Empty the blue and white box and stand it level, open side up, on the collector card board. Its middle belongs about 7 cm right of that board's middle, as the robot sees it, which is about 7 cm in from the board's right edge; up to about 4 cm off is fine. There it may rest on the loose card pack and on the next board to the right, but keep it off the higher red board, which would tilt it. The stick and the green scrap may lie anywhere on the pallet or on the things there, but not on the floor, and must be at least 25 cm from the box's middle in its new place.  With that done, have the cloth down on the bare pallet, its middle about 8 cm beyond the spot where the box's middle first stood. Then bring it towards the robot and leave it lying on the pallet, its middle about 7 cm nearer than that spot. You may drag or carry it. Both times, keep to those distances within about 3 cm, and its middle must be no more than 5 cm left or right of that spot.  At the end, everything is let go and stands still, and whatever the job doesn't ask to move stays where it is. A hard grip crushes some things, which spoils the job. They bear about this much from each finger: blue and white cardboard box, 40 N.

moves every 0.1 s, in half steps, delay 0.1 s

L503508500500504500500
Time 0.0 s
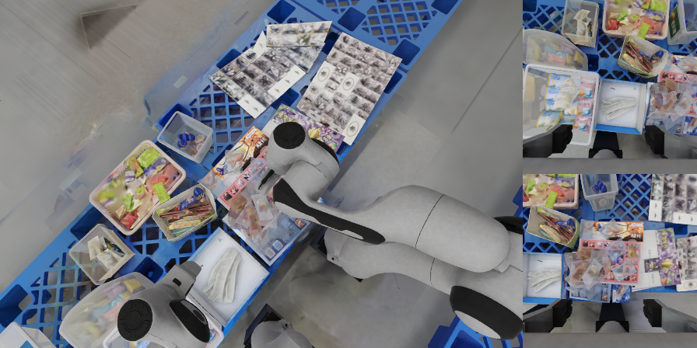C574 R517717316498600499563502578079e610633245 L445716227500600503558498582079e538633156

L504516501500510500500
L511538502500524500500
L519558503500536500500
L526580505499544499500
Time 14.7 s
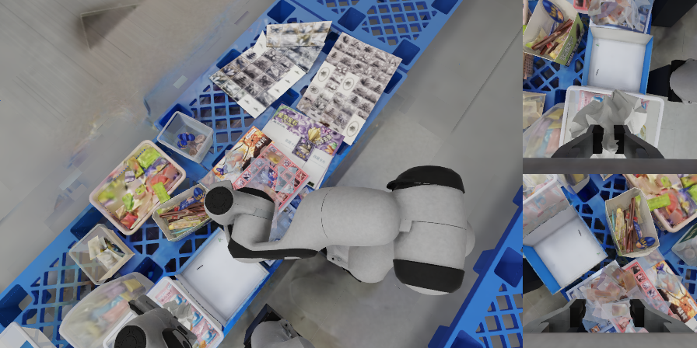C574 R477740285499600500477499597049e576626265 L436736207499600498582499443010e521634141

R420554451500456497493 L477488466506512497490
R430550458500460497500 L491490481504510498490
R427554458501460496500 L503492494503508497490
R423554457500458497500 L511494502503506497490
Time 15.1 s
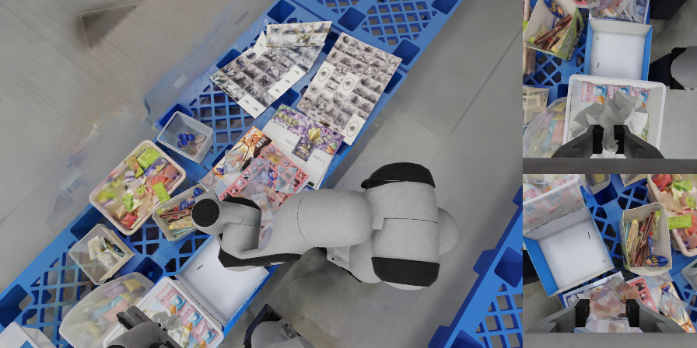C574 R467746277499600500457500590040e565628268 L428735200498600499580501440010e520635139

R432548462500462497500 L515496508501506496490
R429554459500464497494 L515496508501506496490
R427562458500464497494 L515496508501506496490
R426566454500464497495 L515496508501506496490
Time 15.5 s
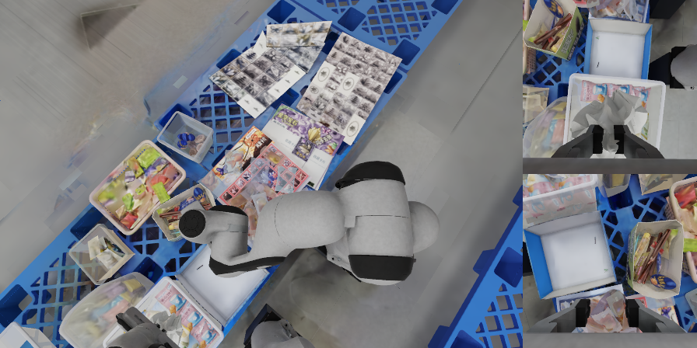C574 R459751271499600500441500581033e554631269 L428735199499600499580501440010e520635139

R426576454500468497500 L513496509
R427584452500474497500 L512494511
R432586456500478497500 L510494509
R448566471499484499500 L509494508
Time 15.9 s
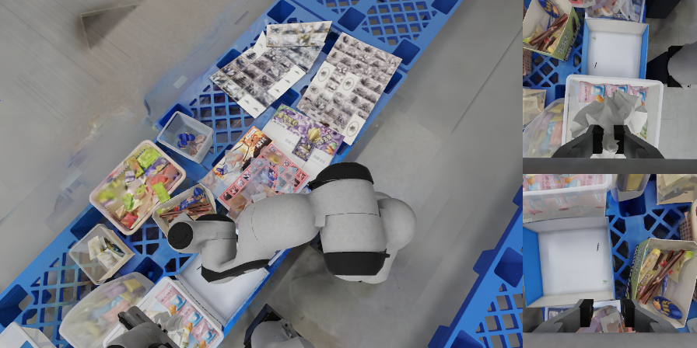C574 R450760264500600500431500572031e543636270 L429735199500600498578499438010e520635139

R455560475500490500500 L507492507
R461552480500492500500 L506492505e505512480
R465550482 L504494504e505512480
R468548482 L504496504
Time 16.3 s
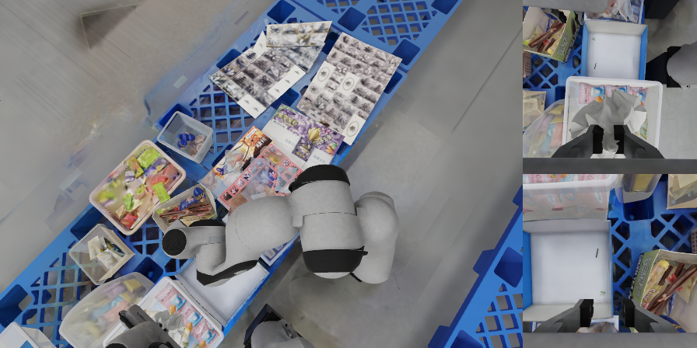C574 R445767261500600499427500569031e535641271 L430735200500600498578499437010e520635138

R471544484
R473540488
R476536491 L501504499
R478532494 L501504499
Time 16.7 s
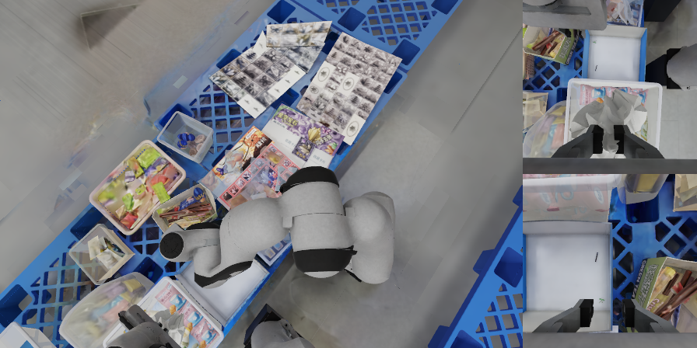C574 R443771258500600499426501567031e531644271 L430734200500600500578500437010e520637137

R478532494 L500504500
R481532494
R483530495
R484526496
